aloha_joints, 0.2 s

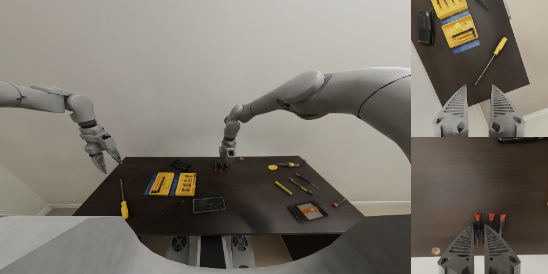R joints 18 -10 -144 -58 -7 41 33, 347 -113 23, 14 0 -99, 0 100 0, 26. L joints -49 68 157 -75 -12 -25 -68, 213 520 149, 0 0 -100, -93 36 0, 69. Base. Camera -239 23 592, 86 0 -50, 0 -100 0
[-0.857, 1.193, 2.734, -1.314, -0.211, -0.435, -1.189, 0.57, 0.310, -0.166, -2.507, -1.010, -0.122, 0.713, 0.567, 0.21, 0.000, 0.000, 0.000]

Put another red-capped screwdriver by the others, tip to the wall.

[-0.857, 1.193, 2.734, -1.314, -0.211, -0.435, -1.189, 0.58, 0.339, -0.176, -2.507, -1.031, -0.116, 0.722, 0.569, 0.22, 0.000, 0.000, 0.000]
